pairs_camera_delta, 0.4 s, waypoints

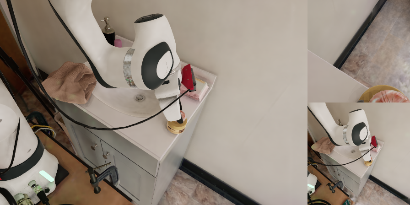R 91 42 631, 33 68 66, -3 70 -71, 51. Camera 540, 7 -71 -70

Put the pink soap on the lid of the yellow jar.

position x=+4 y=+3 z=+5 rotation rx=-0.4 ry=-0.1 rz=+0.1 grip=+19
